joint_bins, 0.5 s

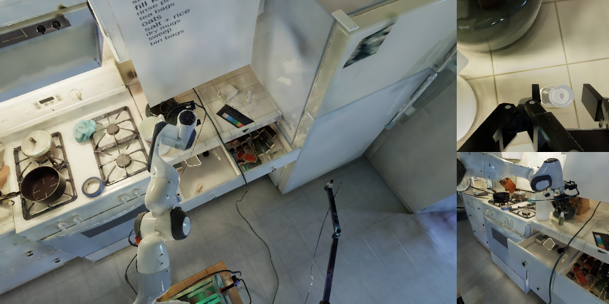R joints -21 59 -19 -46 32 128 147, 799 -411 98, 45 -6 -89, -13 -99 0, 50. Camera -61 -250 1436, 42 -20 -89, -43 -90 0

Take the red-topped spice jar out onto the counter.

117 112 129 110 121 129 81 162
